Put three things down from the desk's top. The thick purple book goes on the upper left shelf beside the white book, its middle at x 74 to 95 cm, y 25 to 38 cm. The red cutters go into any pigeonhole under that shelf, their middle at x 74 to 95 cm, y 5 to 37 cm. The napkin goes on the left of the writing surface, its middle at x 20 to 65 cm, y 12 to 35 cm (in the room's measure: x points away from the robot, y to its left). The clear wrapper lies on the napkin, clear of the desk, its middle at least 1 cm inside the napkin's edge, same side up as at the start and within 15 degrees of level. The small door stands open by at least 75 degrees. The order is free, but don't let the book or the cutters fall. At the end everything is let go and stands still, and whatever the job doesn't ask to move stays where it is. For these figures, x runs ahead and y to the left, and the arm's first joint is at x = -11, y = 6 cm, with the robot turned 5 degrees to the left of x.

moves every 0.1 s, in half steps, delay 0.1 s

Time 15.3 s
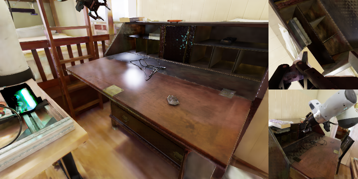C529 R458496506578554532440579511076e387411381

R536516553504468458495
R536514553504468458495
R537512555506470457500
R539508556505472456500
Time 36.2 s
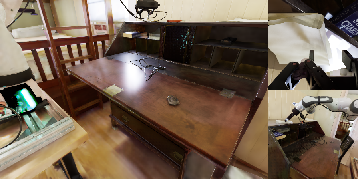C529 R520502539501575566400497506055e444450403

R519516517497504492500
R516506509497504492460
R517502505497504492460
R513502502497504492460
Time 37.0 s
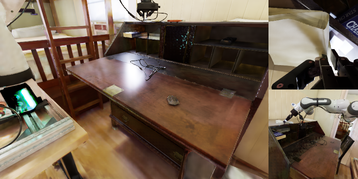C529 R522504541504575566400500506009e444453406

R504504501500504500491
R504504499500502500491
R501502497500502500491
hold
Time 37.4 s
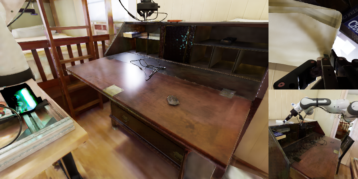C529 R523504541505575565400500508009e444454406

hold
R497502499
R497502499
R488476490
R479448482
R469420473
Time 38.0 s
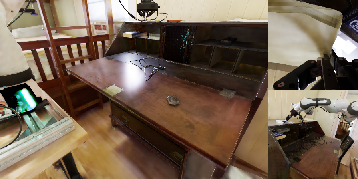C529 R523503541506575566400500508009e443452406

R459400464
R460418466
R463448469496496506491
R467478474496496506491
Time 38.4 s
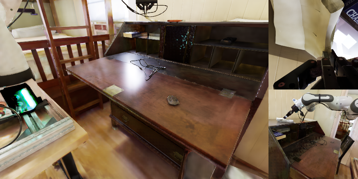C529 R522491539509574566401503510009e442448403

R470494481496496508491
R473498484496496508491
R474492486498496507491
R478488487498496507491
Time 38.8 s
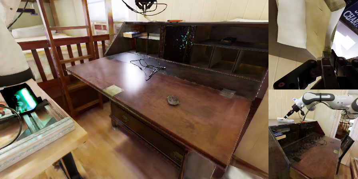C529 R520492538507575566400502509009e441445402

R483488489
R490492491
R497498497
hold
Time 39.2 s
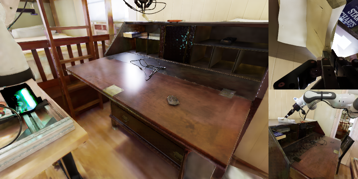C529 R518490536505576565400499509009e440443401

R501504504
R503502503
R504500505
R506500504
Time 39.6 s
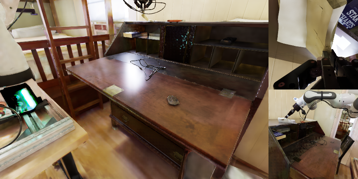C529 R517490536505576565400499508009e440443401

R506500504
R506500504
R504500505
R504500505
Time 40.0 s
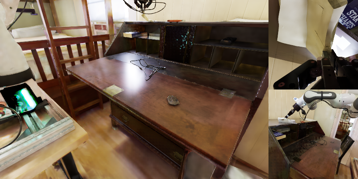C529 R517490536505576565400500508009e440442400

R482492485
R460484466
R441476447
R447480447
R435486438496502495491
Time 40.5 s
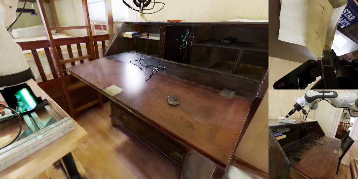C529 R513487534502575567400497506009e438438396

R424494436496504495491
R412500432496504495491
R432504441495504493491
R430508436495504493491
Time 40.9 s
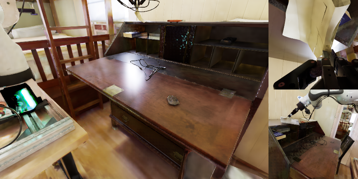C529 R503485528501574567400497505009e432429389

R428510435495504493491
R421512433495504493491
R417524428495498491491
R416534426495494491491
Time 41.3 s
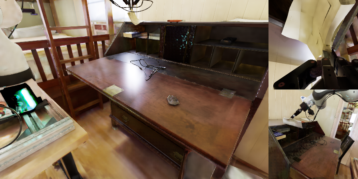C529 R492486522499574567400496504009e424422384

R434536434495494491491
R448552438494488489491
R457566445496480489491
R469560456497480491491
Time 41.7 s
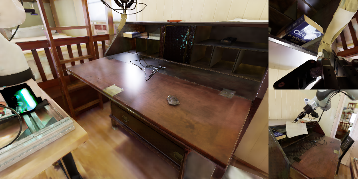C529 R482492515494574566400497495009e417417381

R473568461497476492491
R475574466498470494491
R474568475499470496491
R473574478500466500492
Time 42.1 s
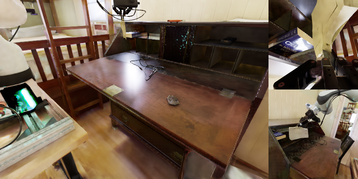C529 R478503509488576564402500482009e418418379

R471578479503462501492
R474570482502464499491e552526492
R476576481502462499492e557532492
R475580479499460498491
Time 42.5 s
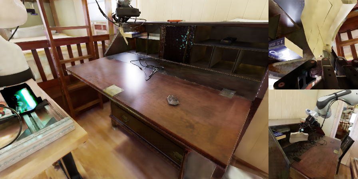C529 R474514506477575562406499465009e425421377

R479574482499464498492
R476580481497464499492
R474584480499462498492
R477574483499466498492
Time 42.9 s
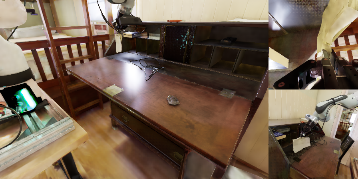C529 R470525502466575557414500449009e432425376

R474574480499472498492
R468574475499476498492
R470562477497480497492
R463564469497486497491
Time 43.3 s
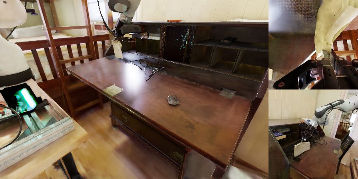C529 R465536498458574553421499439009e437429376

R459564462496490495491
R466556463496494495491
R464560458497498492492
R461562457500500494492
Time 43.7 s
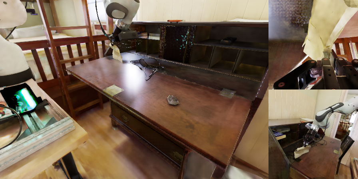C529 R459544493456574550424498435009e438430375

R466550463500502494492
R458550460
R455550459
R465540468
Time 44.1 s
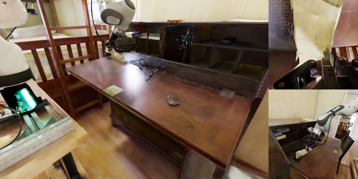C529 R453552487456575549424498435009e439431373

R464536466
R466530472
R468526471
R476520481
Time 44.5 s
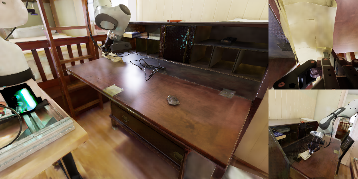C529 R447557482456575549424498435009e439431371

R481516483
R484512486
R485510488
R486510490
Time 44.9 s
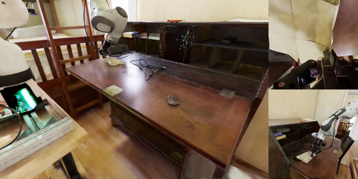C529 R444560479456575549424498435009e439431370

R486510490
R488508491
R488508491
R492506495
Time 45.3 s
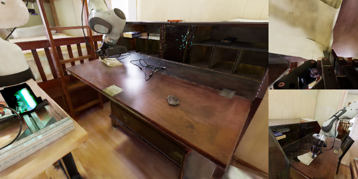C529 R442561477456575549424498435009e439431369

R495504498503502497537
R498502501503502497537
R501500504503502497535
R501498504503502497526
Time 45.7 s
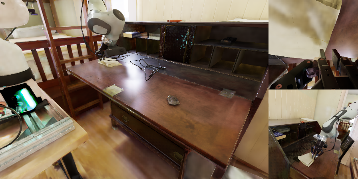C529 R441562476456575549424498435028e440431368

R502498506503502497517
R501498504501502497508
hold
hold
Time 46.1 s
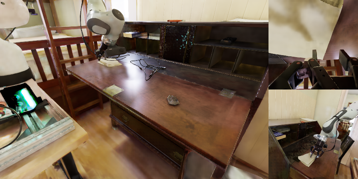C529 R441562477458575550423500436045e440431368

hold
hold
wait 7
R519462481
R536422459
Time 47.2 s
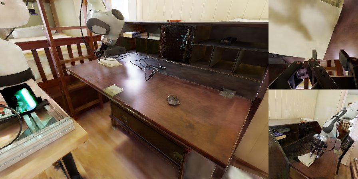C529 R442561477458575551423500436045e438430365

R555402434496502499500
R564398407490502497500
R562430395483504495500
R553460394478506493500
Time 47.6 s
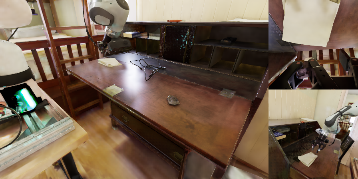C529 R452546469460574554421502439045e430424359

R544484399476508494500
R542498404476510494500
R545502405476510494500
R547504407476512494500
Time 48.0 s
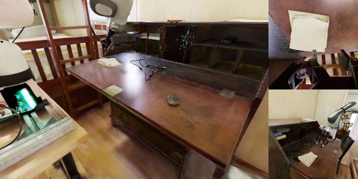C529 R460544456466579550417500444045e419417358

R534504430482508496500
R536504430480510497505
R540504428480510499505
R548502421480512497500e460484536
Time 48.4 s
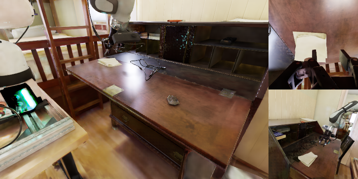C529 R467544445471584546414498449050e413414360

R536500436482510498500
R540498435482510498500
R541498430480512499500
R549500418478512499500
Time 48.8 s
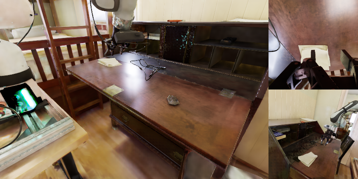C529 R474545436476587544411498455050e409413362

R538498433481510500500
R542496434480510499500
R550494431478510499500
R557492422478512497500
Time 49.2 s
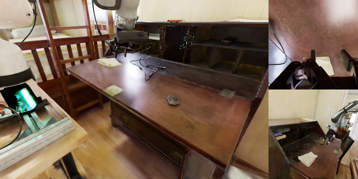C529 R480546426481590539408497461050e408412364

R548492438480510499500e495498521
R550490437480510499500e501500508
R553490434480512499500
R561488427482514498500
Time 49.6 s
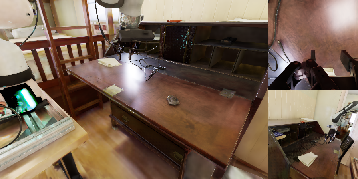C529 R487546415485593533406496467050e407412366

R550488444487512498500
R551488448487512498505
R554490444486514497505
R562490437486516497500
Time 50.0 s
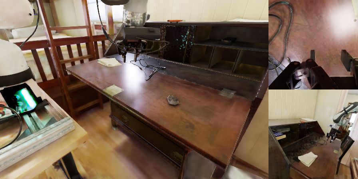C529 R493546404488596526404495473055e409413363

R553490453490514497500
R556492450490514495500
R559494447490514495500
R568494435487516494500
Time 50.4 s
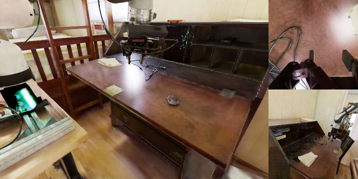C529 R500546395492597521402496479055e411414359

R557494452490514495500
R558494449490514495500
R563496445488514496500
R570496434485516495500
